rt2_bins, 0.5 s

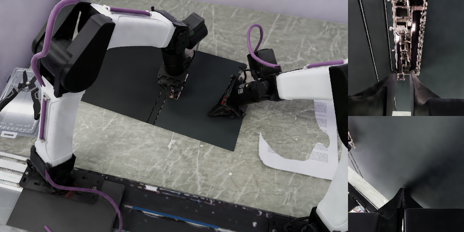R 291 -29 13, 10 65 -75, -13 -74 -66, 0. L 326 99 20, 15 -1 -99, -13 -99 -1, 17. Camera -111 -5 712, 46 10 -88, 22 -97 0

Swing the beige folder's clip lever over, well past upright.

0 128 128 128 128 128 128 255 128 129 128 129 127 128 255
